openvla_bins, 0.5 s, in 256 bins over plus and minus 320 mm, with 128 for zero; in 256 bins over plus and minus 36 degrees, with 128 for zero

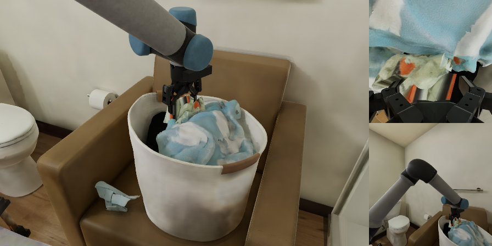R -6 -51 860, 0 83 56, -75 37 -55, 85. Camera 467, 0 -83 -56

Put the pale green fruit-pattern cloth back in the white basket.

128 119 122 128 128 128 255
